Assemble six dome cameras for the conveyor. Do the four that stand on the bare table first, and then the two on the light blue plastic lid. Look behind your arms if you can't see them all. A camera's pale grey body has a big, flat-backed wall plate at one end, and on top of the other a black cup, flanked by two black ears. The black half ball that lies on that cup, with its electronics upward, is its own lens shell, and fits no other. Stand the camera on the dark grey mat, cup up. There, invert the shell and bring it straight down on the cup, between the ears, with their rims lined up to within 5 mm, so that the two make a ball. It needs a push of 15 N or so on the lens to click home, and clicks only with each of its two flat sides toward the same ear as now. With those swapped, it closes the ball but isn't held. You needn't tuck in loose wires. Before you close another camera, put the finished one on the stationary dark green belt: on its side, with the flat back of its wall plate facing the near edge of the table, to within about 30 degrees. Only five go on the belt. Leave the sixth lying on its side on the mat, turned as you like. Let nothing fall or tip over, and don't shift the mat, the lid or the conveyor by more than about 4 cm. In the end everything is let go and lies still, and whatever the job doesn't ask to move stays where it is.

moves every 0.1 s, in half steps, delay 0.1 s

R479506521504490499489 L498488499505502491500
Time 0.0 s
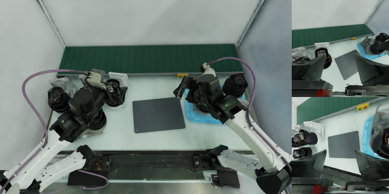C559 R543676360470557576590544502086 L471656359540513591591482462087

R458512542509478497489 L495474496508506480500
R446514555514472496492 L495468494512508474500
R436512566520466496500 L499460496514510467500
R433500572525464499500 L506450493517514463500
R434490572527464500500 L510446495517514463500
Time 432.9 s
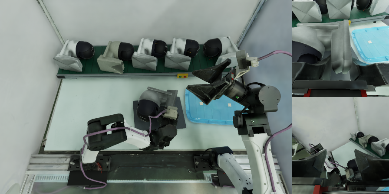C559 R539619338414475544536532588086 L530711357523510597597501477042

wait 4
L499514502498498499490
L499528502497496497490
L499540502495496496490
L498544501497496497490
L495538503
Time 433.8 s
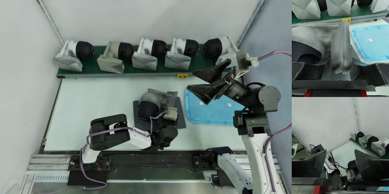C559 R539619338414475544536532588086 L530715357523512597597500477042

L495534503
L497518503502498494490
L495506503502498492490
L495496503502498492490
L493492502502498494490
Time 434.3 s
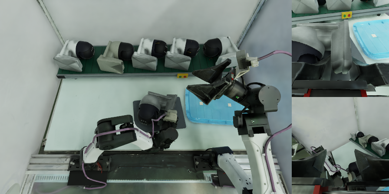C559 R539619338414475544536532588086 L530722357522513597597500477042

L493496502
L491498502
L491498502501498498528
L491498502501498498528
L491500502500498500528
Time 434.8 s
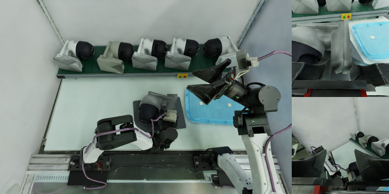C559 R539619338414475544536532588086 L531720357523511597597498478054

L489506501
L490510499498500506500
L492508500
L496504501
L500490473
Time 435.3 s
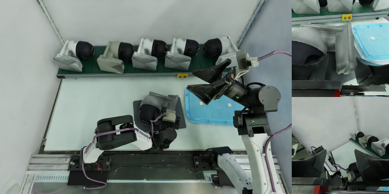C559 R539619338414475544536532588086 L530720357522511597598497478069

L502478444
L503466421
L505472428
L500478429498502499517
L495486434496502501517
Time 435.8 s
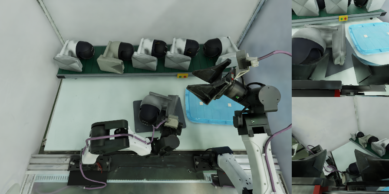C559 R539619338414475544536532588086 L531715347525510596597498475071

L497486426496504501513
L499488439
L502496446492512500500
L502506457490518499500
L507510456488524498500
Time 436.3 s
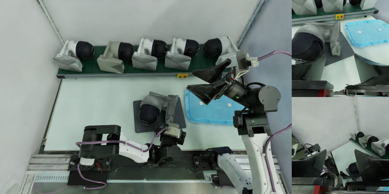C559 R539619338414475544536532588086 L531711336529513595596497471086

L510512461490524497500
L515514463490524499500
L514514467490522499500
L516510467490522497500
L517506465491522495500
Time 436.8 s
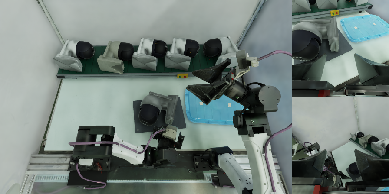C559 R539619338414475544536532588086 L531712331538517591592496462086

L517508465491520495500
L517508465491520495500
L516506467491520495500
L514504473493516494500
L515502479495512494500
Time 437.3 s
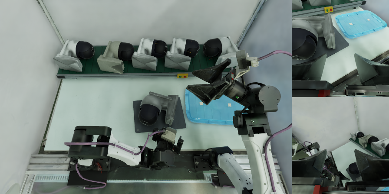C559 R539619338414475544536532588086 L531713327546520586589495454086

L515502484495508494500
L515502486497506495500
L512502487497506495500
L512502487497506497500
L512504489497506497500
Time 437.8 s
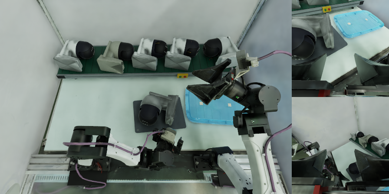C559 R539619338414475544536532588086 L532713326548520585587493452086

L508504494
L505504497
L502504499
hold
hold
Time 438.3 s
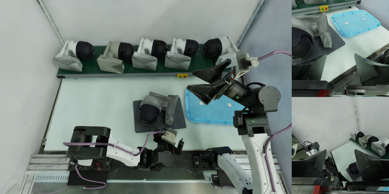C559 R539619338414475544536532588086 L533713325551520584586492450086

hold
hold
hold
hold
hold
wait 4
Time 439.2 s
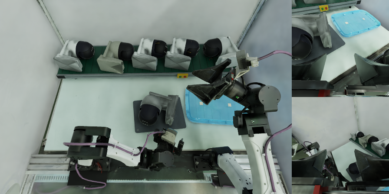C559 R539619338414475544536532588086 L533713325551520584586491450086

hold
hold
hold
hold
hold
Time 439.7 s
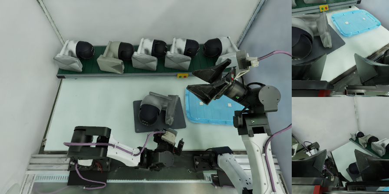C559 R539619338414475544536532588086 L533713325551520584586491450086

hold
hold
hold
hold
hold
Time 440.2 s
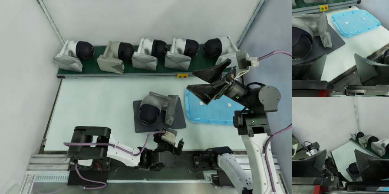C559 R539619338414475544536532588086 L533713325551520584586491450086

hold
hold
hold
hold
hold
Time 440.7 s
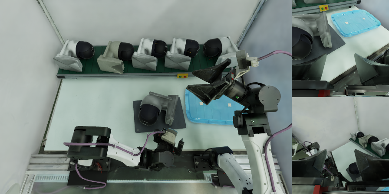C559 R539619338414475544536532588086 L533713325551520584586491450086

done
